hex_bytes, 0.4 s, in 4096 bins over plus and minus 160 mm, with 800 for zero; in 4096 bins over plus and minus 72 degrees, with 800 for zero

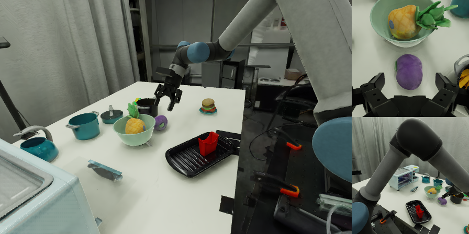R -73 320 718, -40 82 -40, -71 0 71, 85. Camera 421, -2 46 89, 100 4 0

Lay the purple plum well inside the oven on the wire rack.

7DD7FB8E484680079C002
